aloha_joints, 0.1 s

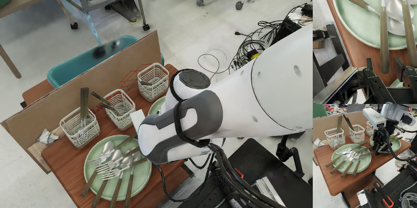R joints -10 15 13 -144 27 161 84, 477 45 58, 7 22 -97, 95 -30 0, 40. Camera 236 252 822, 42 -35 -84, -64 -77 0
[-0.172, 0.254, 0.227, -2.510, 0.478, 2.808, 1.472, 0.45]

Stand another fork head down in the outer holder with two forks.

[-0.178, 0.304, 0.238, -2.486, 0.495, 2.836, 1.444, 0.44]
